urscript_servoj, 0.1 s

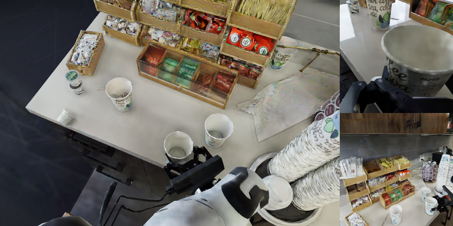R joints -36 5 12 -152 91 113 22, 459 31 60, 52 78 -34, 83 -55 0, 77. Camera 196 -82 848, 41 22 -88, 46 -89 0
servoj([-0.6243, 0.0805, 0.2076, -2.6603, 1.5949, 1.9731, 0.3902])
rq_move(31)

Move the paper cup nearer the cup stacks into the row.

servoj([-0.6230, -0.0442, 0.2061, -2.6943, 1.5677, 1.9540, 0.4940])
rq_move(29)
